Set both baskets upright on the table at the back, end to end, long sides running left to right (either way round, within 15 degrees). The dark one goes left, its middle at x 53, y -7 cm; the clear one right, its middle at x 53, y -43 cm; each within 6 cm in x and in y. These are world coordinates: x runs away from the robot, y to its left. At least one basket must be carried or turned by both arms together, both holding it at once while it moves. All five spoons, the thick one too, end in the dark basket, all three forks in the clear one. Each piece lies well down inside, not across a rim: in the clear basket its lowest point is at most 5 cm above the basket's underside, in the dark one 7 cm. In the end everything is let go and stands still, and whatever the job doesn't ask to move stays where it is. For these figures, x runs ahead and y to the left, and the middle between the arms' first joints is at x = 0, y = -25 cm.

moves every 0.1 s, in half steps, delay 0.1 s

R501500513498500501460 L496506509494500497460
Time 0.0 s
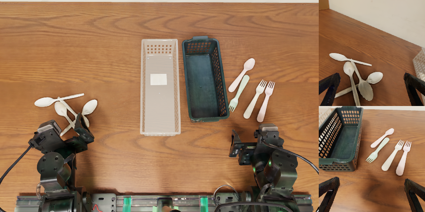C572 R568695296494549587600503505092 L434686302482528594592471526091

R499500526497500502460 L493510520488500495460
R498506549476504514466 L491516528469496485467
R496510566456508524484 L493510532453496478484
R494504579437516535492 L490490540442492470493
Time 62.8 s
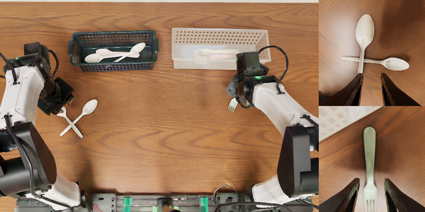C572 R572713335520592534586500449036 L426705316502600498565500576027

R497496502504494495500 L486550478497522504500
R497492502503496498500 L490520494500514504500
R497490502 L489510497500508504500
R497490502 L489502497500506504500
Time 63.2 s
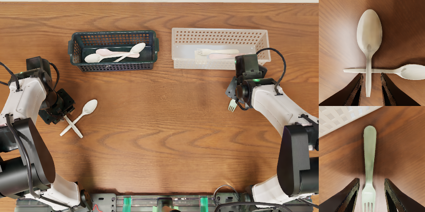C572 R572714334521591535587499451036 L425713312503600498572500569027

R497490502 L489500497500504504500
R497490502 L489498497
R497490504 L490498499
R497488504 L490498499
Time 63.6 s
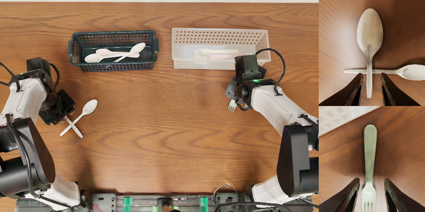C572 R572714334521591535587498452036 L425713312502600498573500569027

R499488503 L493498499
R499490503 L496498500
R499492503
R501496502
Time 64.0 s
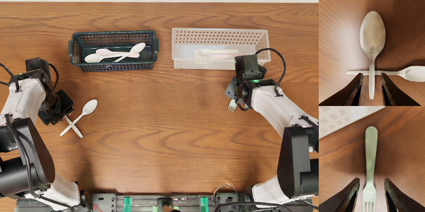C572 R571713335521591536588499452036 L424713312501600498573501568027

hold
hold
R500512504 L501512502
R501526511 L498524501
R503542510 L501538497499502498500
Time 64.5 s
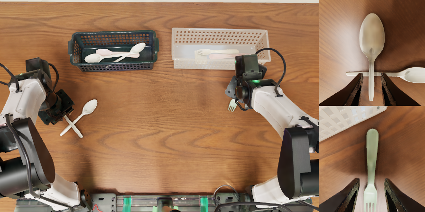C572 R571713336521590538588501452036 L423714312500600499573501568027

R506560506493502499500 L502548495
R508564498490502499500 L502544492495502498500
R510554497490502499500 L502534492494502497500
R510538494490502499500 L502520495
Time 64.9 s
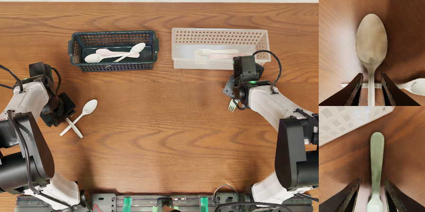C572 R571718339520589540588502452036 L423720312500600500574500567027

R509530492492502498500 L503514496
R510524494493502499500 L503510496
R510522494493502499500 L503508496
R509524492493502499500 L503508496
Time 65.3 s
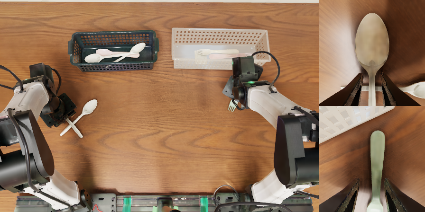C572 R571719339521589540588501452036 L423721312500600499574500567027

R508522493493502499500 L503508496
R506518494494502501500 L503506496
R505510497 L503504498
R504504500
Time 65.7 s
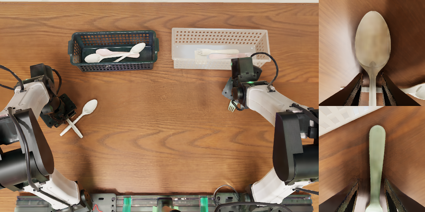C572 R571721338521590537588499452036 L423722312501600498574501567027

R503502501
R503502501
hold
hold
hold
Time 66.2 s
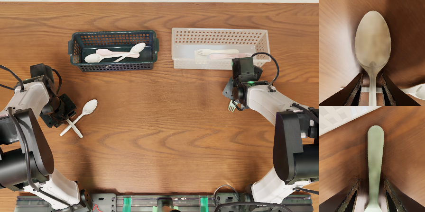C572 R572721338521591537588500452036 L423722312501600498574501567027

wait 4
R499502498500500500464 L500502500500500500473
R499502498500500500464 L500502500500500500473
R500502496499500498486 L505502502501500497492
R500502496499500498485 L505502502501500497494
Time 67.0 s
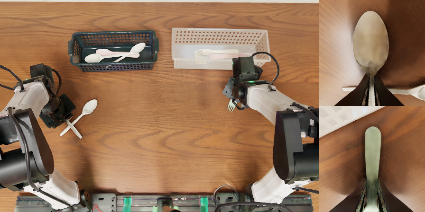C572 R572721338520591537588500452015 L422722311499600497574502567008

R500502496499500498485 L505502502501500497494
R500502496 L505502502501500497494
R500502496 L505502502
R500502496 L505502502
R500502496 L505502502
R501502497 L505502502
R503502496 L505502502
L505502502
L505502502
L505502502
L505502502
R500488504 L503486510
R499474514 L500470516
R499432514 L500422521503496498494
R496392521506498503490 L501378527507494501494
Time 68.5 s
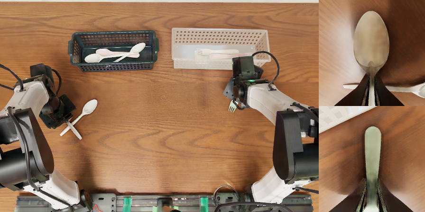C572 R573721337523592533587496451015 L423721310501600494574504567008

R494344526518514511490 L518354570520480503494
R490302540529530516490 L536344606531464506494
R485300572539556524490 L564378639531448503494
R484318594540576530490 L583414648529436498494
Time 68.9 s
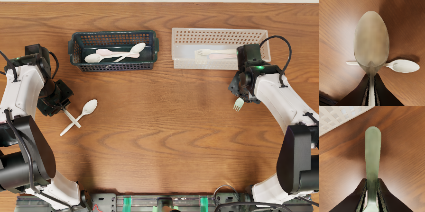C572 R573704334524594525583494445015 L426703318501600496569502573008

R482398627538588531490 L590448653521426493494
R480476649533594534490 L592462648517422490494
R480538649524598535490 L590458653523420487494
R480550644523598533490 L590452653526420485494
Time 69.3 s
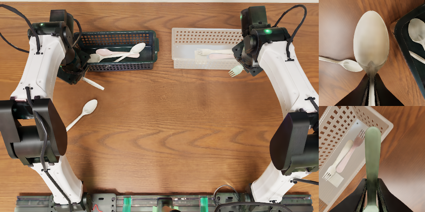C572 R571692353524593528553512416015 L440697343501600507545494589008

R481542630527586528490 L589470647527422483494
R483538613529572523490 L588490645526424481494
R484560573517550518490 L566540601516438484494
R485550552515532515490 L541576562508452486494
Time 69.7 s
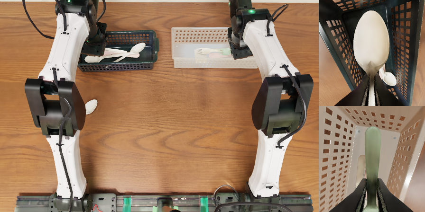C572 R570706371525594522513520403015 L454698367503598519512480597008

R486522540517518509490 L516580525501468493494
R488512532517508506490 L506578503493480495494
R489502525512504505514 L505566497493488499494
R491498512506500503512 L506552499497492499494
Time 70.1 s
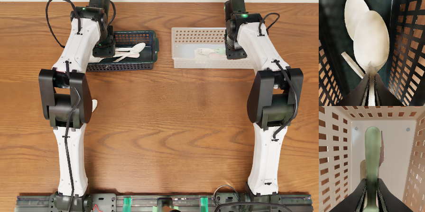C572 R569714375525594524503524403016 L457712373503598520496480598008

R491488512506500503510 L506528499500494500521
R491486512506500503500 L506508499500496500521
R491486512506500503500 L507498501500498500514
R491486512506500503500 L508496502
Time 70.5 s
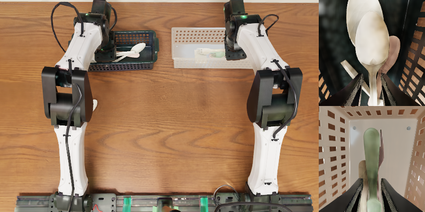C572 R569715375525594524502524403027 L457717372503598519494481598027

R491488512506500503500 L506496503
R491488512506500503500 L506496503
R490472519506500503500 L506496503
R491456525506498503500 L506494503
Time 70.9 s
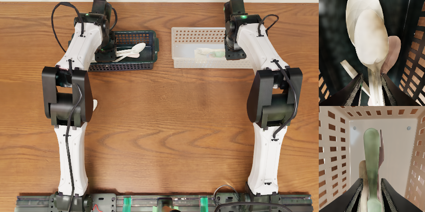C572 R569714375525594525501525403027 L457718372503598519494481598027

R491414521509498504500 L504480511
R493388508509498504500 L502466520
R495368471502496512500 L500424521510502501500
R495344441498496522500 L500388516514508501500
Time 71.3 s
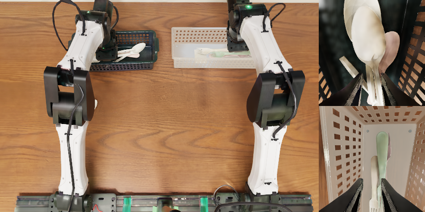C572 R569704377523594526501526403027 L458716373503598518494483598027

R496360395496496530500 L492364493516536507500
R499380370498496533500 L484340479518566513500
R506420347490496531540 L473356456518590515500
R506454350486496528540 L465380442518604515500
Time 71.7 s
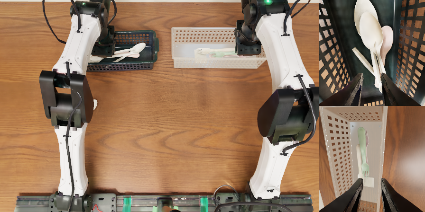C572 R567686359511597520499520402037 L458704369503599515511484598027

R500478385488496520522 L456426421510610517500
R499482416493494513500 L448466412501614518500
R499482453498496508500 L451486413503618517500
R503484473500496504500 L455486415506620515500
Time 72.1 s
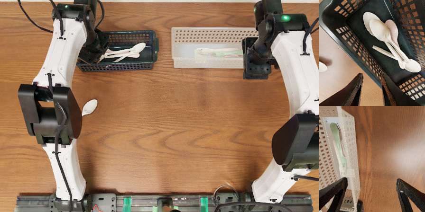C572 R567683342502599513498514401070 L452696356504599513558487580027

R505486484 L457478414510620513500
R507486484 L458476416511620512500
R507484487 L458478416513620511500
R507484487 L458484416512622509500
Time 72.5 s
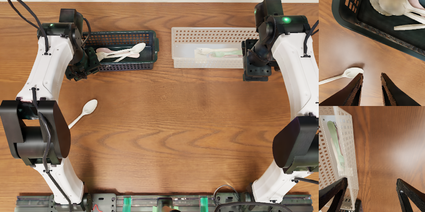C572 R567683341501599513498513401070 L445697340505599509592492538027

R506486490 L459486415514622508500
R505492493 L460488417516622507500
R502498495 L461504414516622507500
L461518414516622507500
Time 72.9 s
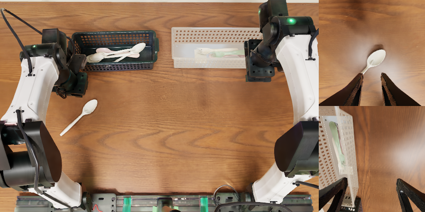C572 R567681340500599514499514401070 L438698325507600507598494483027

L469552428512600505500
L480576447511580503500
L491568468509552500500
L500546479505532497500
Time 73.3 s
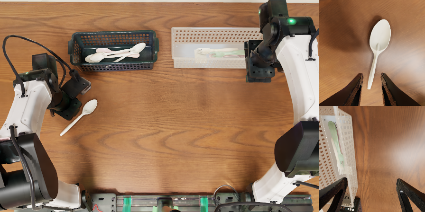C572 R567681339500599514499514401070 L432709314507599507582498442027

L502518495507518496500
L503508496504510495500
L502502495502506495500
L503502496502504495500
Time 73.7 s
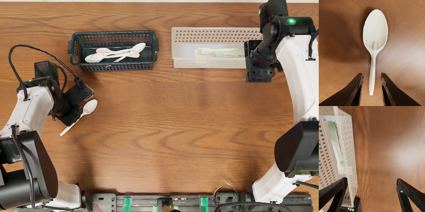C572 R567681339500599514499514401070 L432713313508599508576499435027

L501502497504504495500
L501500497504504495500
hold
L502494499
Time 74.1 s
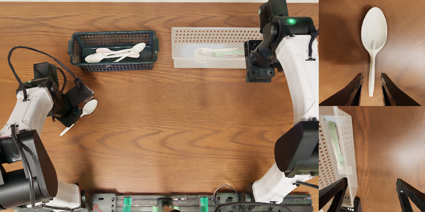C572 R567681339500599514499514401070 L432714313509599508575498434027

L503494501
L501494502
L499494503
L499494503
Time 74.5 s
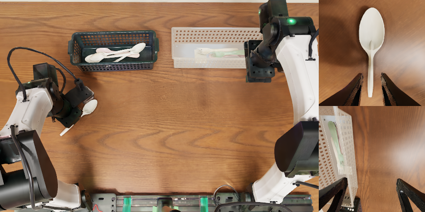C572 R567681339500599514499514401070 L432714312510599508574498433027

hold
hold
hold
hold
